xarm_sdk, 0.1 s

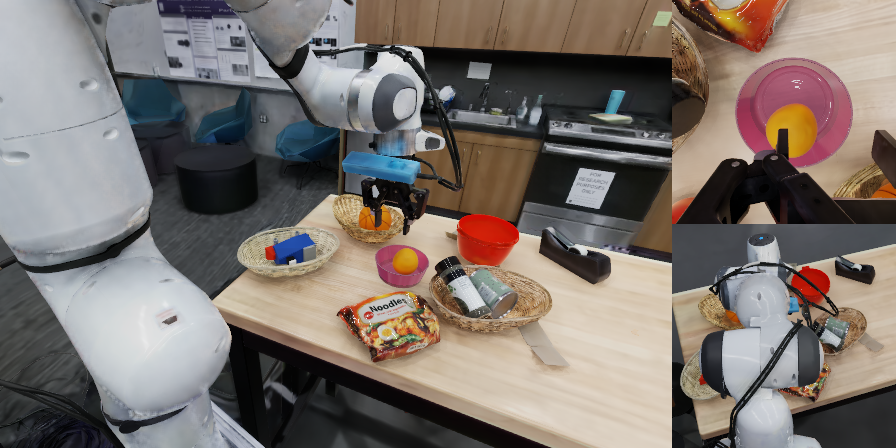R 496 -67 126, -1 -6 -100, 0 100 -6, 63. Camera -109 -322 497, 73 48 -49, 56 -83 2
arm.set_servo_cartesian([496.4, -66.9, 126.1, -176.6, -0.5, 179.8])
arm.set_gripper_position(609)

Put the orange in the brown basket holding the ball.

arm.set_servo_cartesian([516.5, -83.8, 111.9, -178.5, -0.3, 180.7])
